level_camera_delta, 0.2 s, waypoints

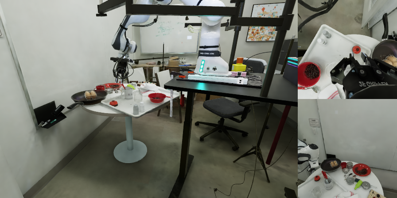R -238 269 1122, -18 93 -32, -97 -11 22, 32. Camera 473, 0 35 94, 100 1 0

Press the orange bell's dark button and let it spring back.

R451569490532480487499
